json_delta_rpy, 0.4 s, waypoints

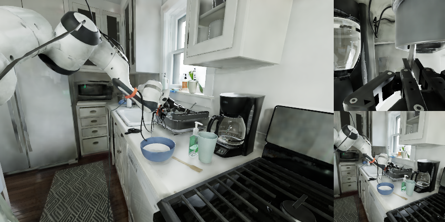R 854 -93 178, 60 -71 -36, 77 64 3, 12. Camera 16 -403 365, 85 47 -21, 49 -87 4

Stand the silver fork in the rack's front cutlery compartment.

{"arm": {"position": {"x": 2.6, "y": 6.6, "z": -10.9}, "rotation": {"roll": -0.2, "pitch": 0.4, "yaw": 1.9}, "grip": 0.00}}
